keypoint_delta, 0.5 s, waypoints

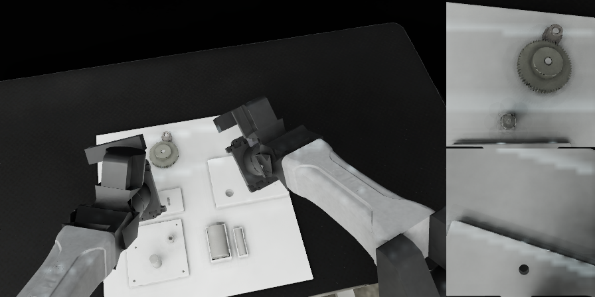R 63 729 298, -20 91 37, 88 0 48, 0. L -140 718 251, 1 79 61, 97 -16 18, 10. Camera 763, 0 89 46, 100 0 0

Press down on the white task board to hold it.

R500503500500500500500500500 L501498503490501500509498503
